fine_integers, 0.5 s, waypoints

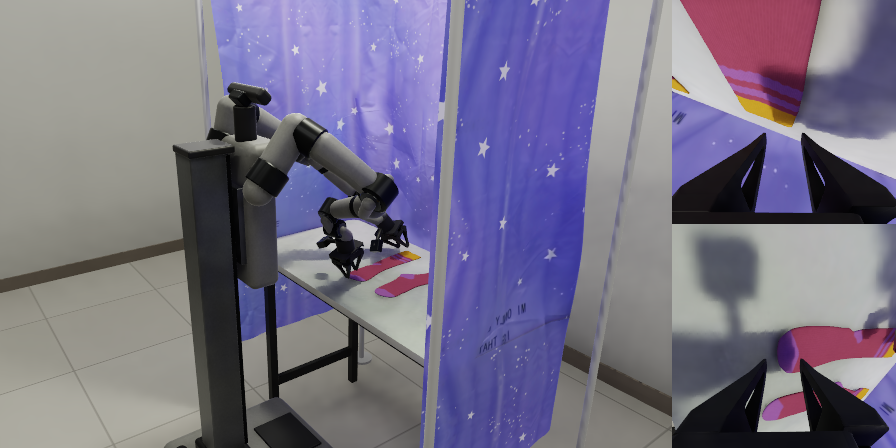R 308 -51 32, 27 7 -96, 93 24 28, 41. L 589 21 34, 58 -22 -78, -11 93 -34, 41. Camera -733 -1428 823, 55 76 -34, 81 -58 0
30802,-5116,3193,18049,23296,3364,4106,58924,2115,3359,-2765,25015,-3961,4147

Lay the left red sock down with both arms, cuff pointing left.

31106,-4867,1442,17960,23408,3438,1535,59151,1648,1609,-2776,25010,-3978,1568
